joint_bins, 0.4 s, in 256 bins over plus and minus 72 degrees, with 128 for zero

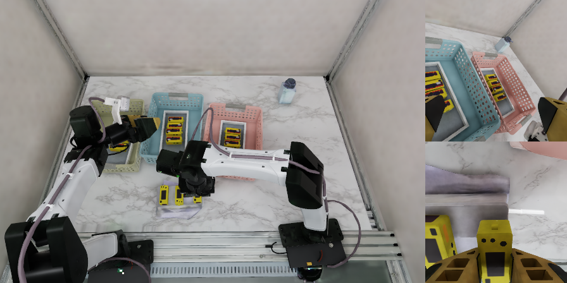R joints 69 114 95 -70 0 70, 146 51 91, 0 1 -100, -6 -100 -1, 24. L joints 3 72 44 5 56 -18, 340 171 238, 53 -82 -22, -59 -54 61, 87. Camera -118 41 856, 50 -7 -86, -11 -99 1

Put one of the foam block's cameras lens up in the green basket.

120 88 89 170 130 102 47 119 137 142 111 131 103 255
